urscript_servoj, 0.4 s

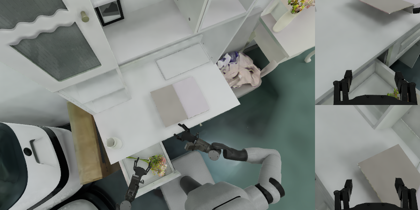R joints 16 47 -56 -126 9 32 -18, 424 -34 103, 83 48 -28, 55 -60 59, 72. L joints 51 50 -21 -117 -41 -4 -35, 339 240 70, 67 -68 -30, -71 -70 0, 71. Camera 354 155 1200, 24 -12 -96, -42 -91 1
servoj([0.2731, 0.8191, -0.9792, -2.1976, 0.1587, 0.5631, -0.3063]) # right
rq_move(2) # right
servoj([0.8893, 0.8810, -0.3659, -2.0355, -0.7073, -0.0738, -0.6104]) # left
rq_move(5) # left

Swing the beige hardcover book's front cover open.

halt
